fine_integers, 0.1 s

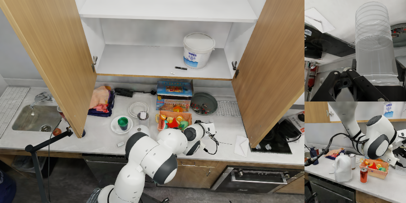R 676 -245 273, 71 -26 -66, 34 94 0, 65. Camera -104 -195 1374, 58 26 -77, 42 -91 0
67627,-24460,27316,3910,22623,-1818,6532

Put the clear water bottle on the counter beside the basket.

71823,-28957,20234,4334,22366,-1967,4781
